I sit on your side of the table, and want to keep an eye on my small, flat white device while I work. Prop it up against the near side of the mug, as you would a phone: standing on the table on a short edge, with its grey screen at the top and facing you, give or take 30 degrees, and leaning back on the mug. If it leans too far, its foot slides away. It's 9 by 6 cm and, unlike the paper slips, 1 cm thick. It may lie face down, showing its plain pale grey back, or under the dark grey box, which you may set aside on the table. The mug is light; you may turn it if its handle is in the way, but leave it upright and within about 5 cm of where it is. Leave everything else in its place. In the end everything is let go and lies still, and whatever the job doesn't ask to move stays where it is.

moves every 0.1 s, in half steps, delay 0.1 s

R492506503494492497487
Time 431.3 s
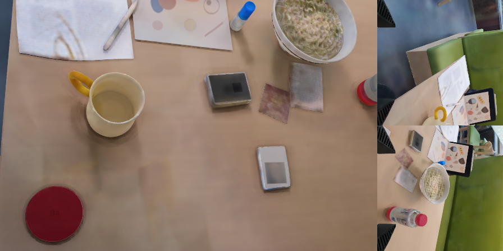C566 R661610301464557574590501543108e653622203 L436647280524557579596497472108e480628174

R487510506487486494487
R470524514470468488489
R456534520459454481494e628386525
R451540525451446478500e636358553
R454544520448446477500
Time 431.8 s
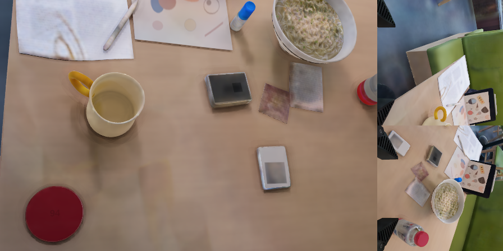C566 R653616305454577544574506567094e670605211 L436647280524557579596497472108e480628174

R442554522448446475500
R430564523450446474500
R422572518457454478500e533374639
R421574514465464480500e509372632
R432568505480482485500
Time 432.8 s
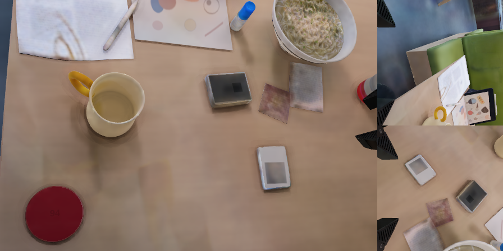C566 R621645310465594498553521582094e685567246 L436647280524557579596497472108e480628174

R461538477513528504500
R465536476513530506500
R464534472513532506500
R466532470513534506500
R463532467515540506500
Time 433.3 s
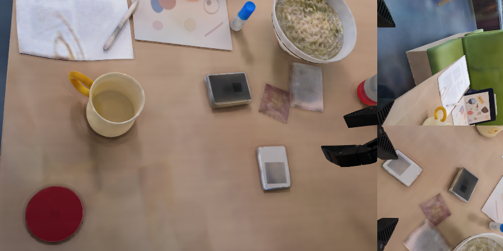C566 R613653306466591522574512566094e684582235 L436647280524557579596497472108e480628174

R461534463515546504500e480570412
R457536451512550502500e477556416
R458538443510552499500
R458534439503550496500
R456528441501544494500
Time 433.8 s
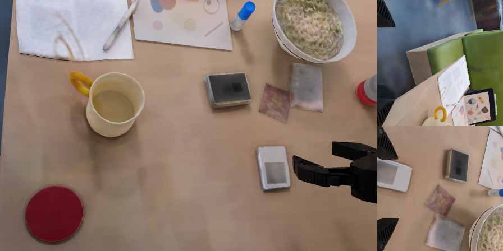C566 R607661297485587547596502526094e679598218 L436647280524557579596497472108e480628174

R462518461499530496500
R466512470498518500500
R485504490500508500500
R489500493
hold
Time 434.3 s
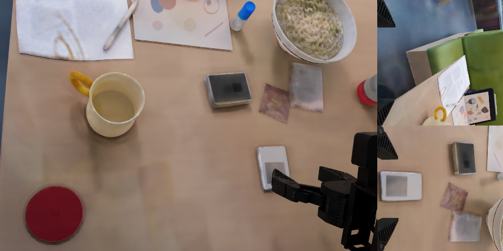C566 R602664292495588548599500511094e672608216 L436647280524557579596497472108e480628174

hold
hold
hold
R495518505500500500489
R491538511500498500489
R490554519500498500491
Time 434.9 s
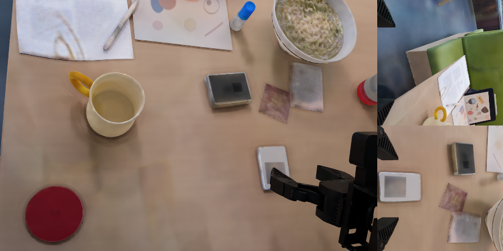C566 R600667293495587549599500511087e671609216 L436647280524557579596497472108e480628174

R493558525
R495546521
R498534514
R499520510
R499514506
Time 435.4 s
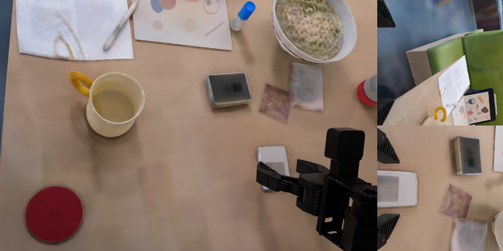C566 R600676298495587549599500511084e668614217 L436647280524557579596497472108e480628174

R499508504498500500472
R500504500498500500472
R502502500500500500477
R502502500500500500491
R502502500500500500493
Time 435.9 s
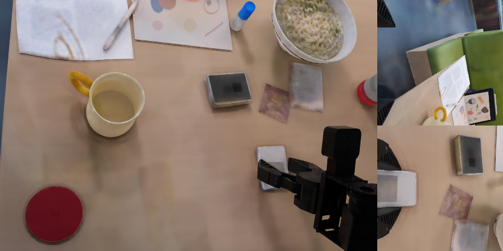C566 R599677298494587548599500512063e667614217 L436647280524557579596497472108e480628174

R502502500500500500493
R502502500500500500493
hold
R502496500500500500460
R502490500
R498466500
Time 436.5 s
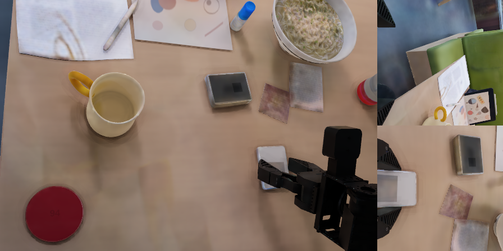C566 R600677298494588548599500511063e668614219 L436647280524557579596497472108e480628174

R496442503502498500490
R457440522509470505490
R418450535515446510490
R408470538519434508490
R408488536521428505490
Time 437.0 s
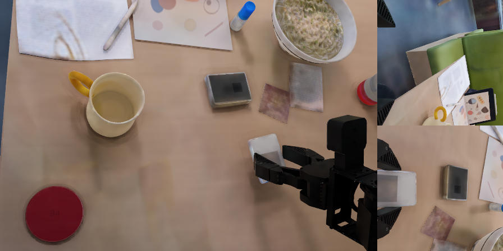C566 R588667301478584549593503537061e670612226 L436647280524557579596497472108e480628174

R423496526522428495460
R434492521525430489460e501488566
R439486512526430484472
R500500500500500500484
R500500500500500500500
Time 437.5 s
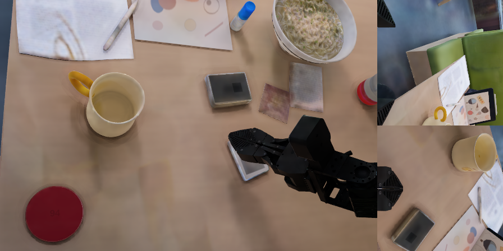C566 R573665306456578545562490578000e672609241 L436647280524557579596497472108e480628174

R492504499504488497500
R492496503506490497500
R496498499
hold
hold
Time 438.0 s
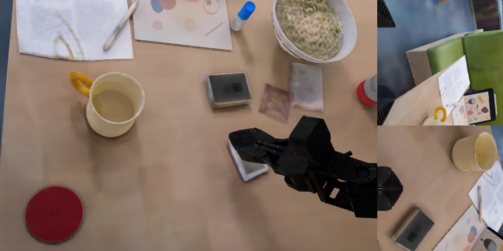C566 R572666306455578544558488581000e671609240 L436647280524557579596497472108e480628174

R503498496498506500540
R509498493494512501540
R520500487490524499540
R531500488488534500540
R530500484486536500540
R534502483486538500540
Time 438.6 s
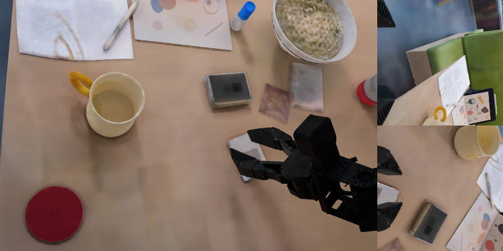C566 R577666303464582545572493569054e668614237 L436647280524557579596497472108e480628174

R534502483486538500533
R536504481484540500520
R528504486488532502509
R521504489492522501500
R511502492496512499500
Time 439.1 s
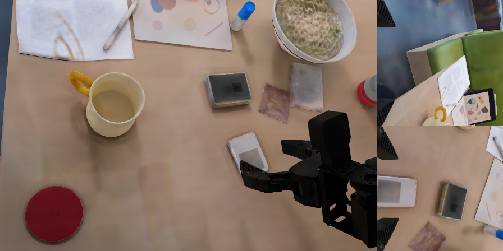C566 R586666299479587545590499543094e663620230 L436647280524557579596497472108e480628174

hold
hold
hold
hold
R500516502498500502489
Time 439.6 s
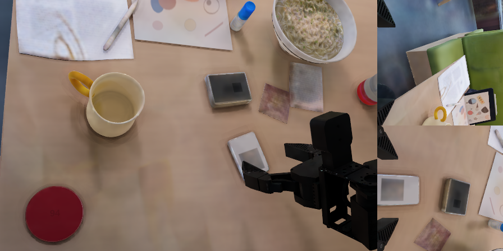C566 R586666299481587545591499541094e663620229 L436647280524557579596497472108e480628174

R503532504498500502489
R503544510500502500491
R496548515
R491538511
R493526509
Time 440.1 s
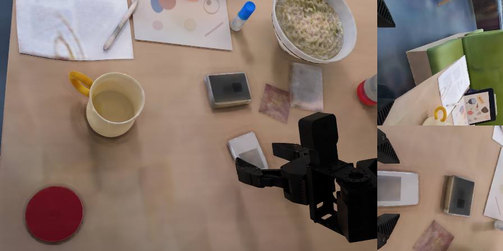C566 R585676302480587545591500540084e661622227 L436647280524557579596497472108e480628174

R495516507
R497512504
R498506502500500500472
R500502502500500500472
R498500500500500500477
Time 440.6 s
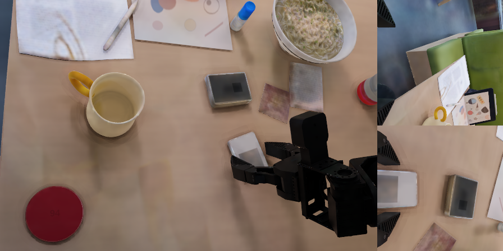C566 R585678303480587545591500541071e660623227 L436647280524557579596497472108e480628174

R498500500500500500491
R500500500500500500493
R500500500500500500493
R500500500500500500493
hold
R500496500
R500490500
R500464502500498500490
R499440504
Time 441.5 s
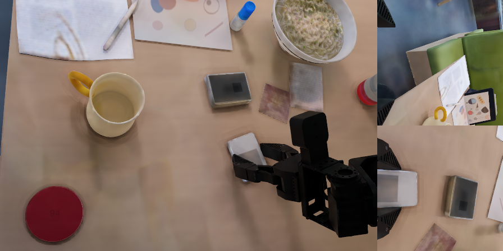C566 R584677302480588543591501541063e660623228 L436647280524557579596497472108e480628174

R463436509514474498490
R426446504526448499490
R411466496528436498490
R417484495528434496490
R429490495527432492490e536450574
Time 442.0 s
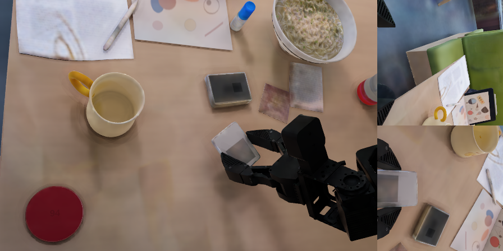C566 R571666303464581547571492569063e661620238 L436647280524557579596497472108e480628174

R439488494527430488490e540432589
R453484498526428482490
R462482499526428482490
R472480504530432480490
R480486501529432478490
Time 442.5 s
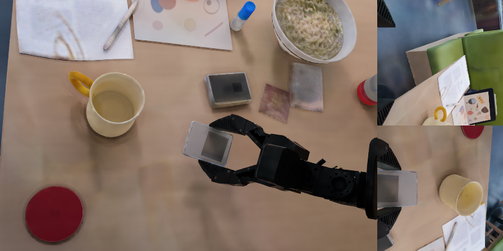C566 R556662302446577535510465593063e668603258 L436647280524557579596497472108e480628174

R480486499529432478490
R488488504531434476490
R488492504533438473490
R484492504537440473490e490480528
R476494499539440473490e480494531
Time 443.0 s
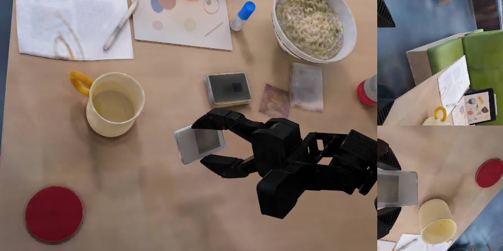C566 R551659302445580525455447572063e669591269 L436647280524557579596497472108e480628174

R471498496539442473490
R463502497542446470490
R459502495546450468490
R450504488546452466490
R446506489548452465490
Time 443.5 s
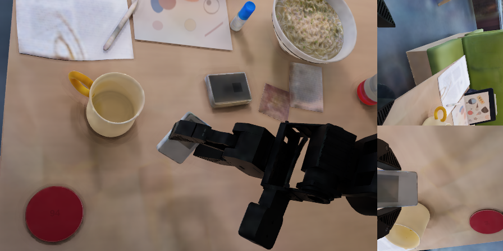C566 R542659301457584534414451513063e655592282 L436647280524557579596497472108e480628174

R438508488550456463490
R434512487551462459490e368524558
R427512481549464461490e357524547
R429514481548466463490
R448510487535474471490
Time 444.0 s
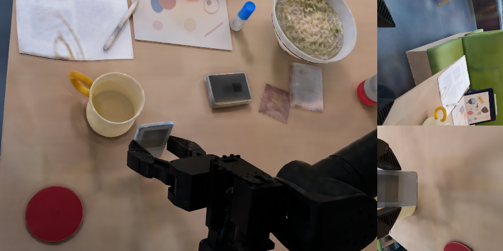C566 R529661299470577556406484471063e631595294 L436647280524557579596497472108e480628174

R464506491524482481490
R486502500511492492490
R494502499
hold
hold
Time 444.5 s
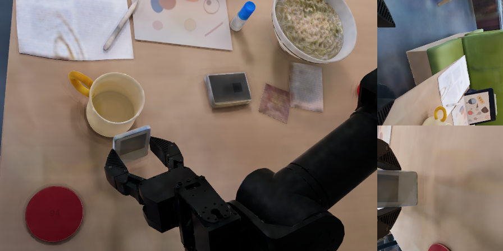C566 R523663297472572563408499460063e617595297 L436647280524557579596497472108e480628174

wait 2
R499510510502500500504
R497522521
R497530523
R497532521
R498524512
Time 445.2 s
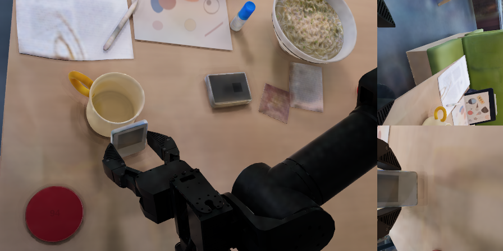C566 R522667302472572564408500460063e617595297 L436647280524557579596497472108e480628174

R499518506
R498510500
R498504498e503512494
R499502496e503510494
hold
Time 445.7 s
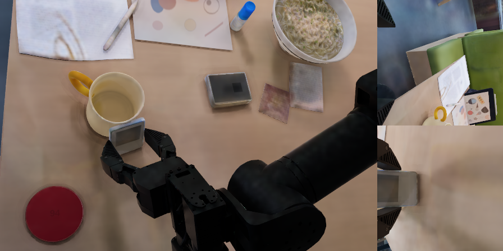C566 R521669303472572564409500460063e617597296 L436647280524557579596497472108e480628174

hold
hold
R502502498500502500525
R502502498500502500525
R498500500500500500520
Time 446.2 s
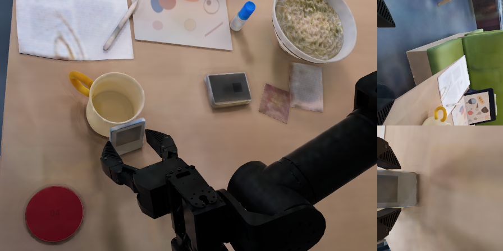C566 R522670302472572564408500460073e617597296 L436647280524557579596497472108e480628174

R498498502500500500508
hold
hold
R498494498
R500490498
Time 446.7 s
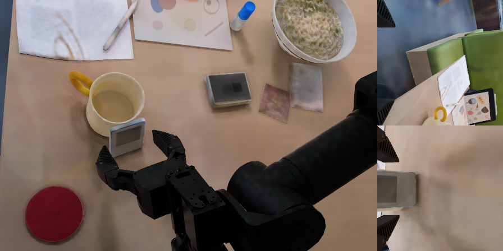C566 R522670302473572564408500460087e617597296 L436647280524557579596497472108e480628174

R503476492
R504464487
R509434479
R514410470e513478508
R508418473e509480507
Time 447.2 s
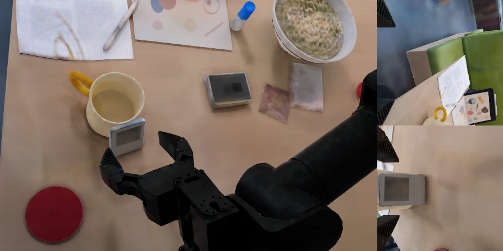C566 R524657298473572564408501461087e618594297 L436647280524557579596497472108e480628174

R506440481
R505470491
R502488498
hold
hold
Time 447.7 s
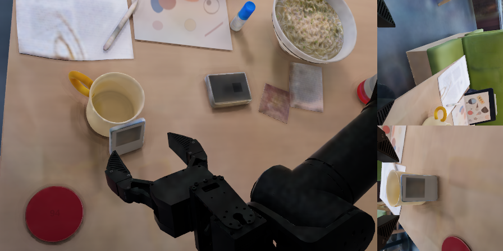C566 R524650295472572564408500460087e618592298 L436647280524557579596497472108e480628174

hold
hold
hold
hold
hold
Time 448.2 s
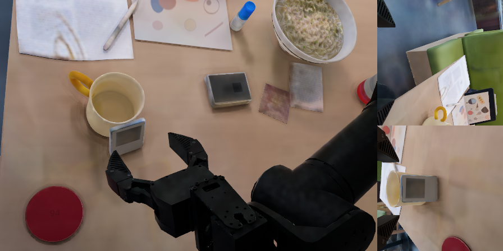C566 R524650295472572564408500460087e618592298 L436647280524557579596497472108e480628174

hold
hold
hold
hold
hold
